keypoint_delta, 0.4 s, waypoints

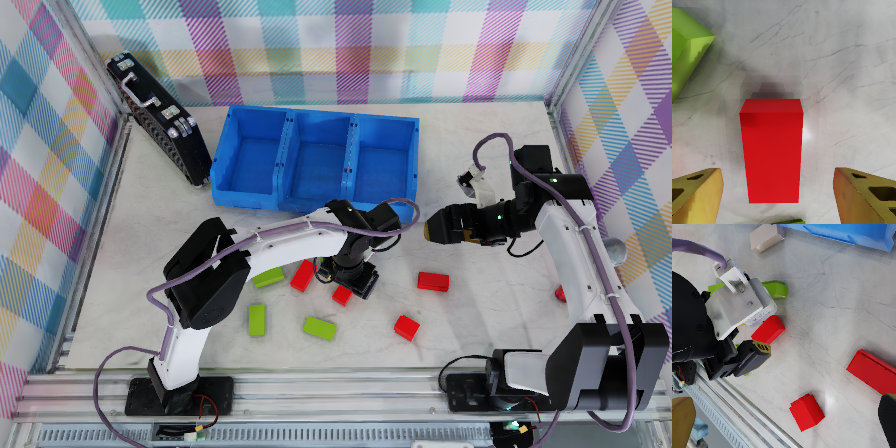R 183 752 407, -66 73 17, 74 61 29, 95. L 5 903 377, 1 100 1, 85 0 -53, 57. Camera 950, -2 87 50, 100 2 0

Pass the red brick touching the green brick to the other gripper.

R500499500500501502501500503 L498529498493500501501499497
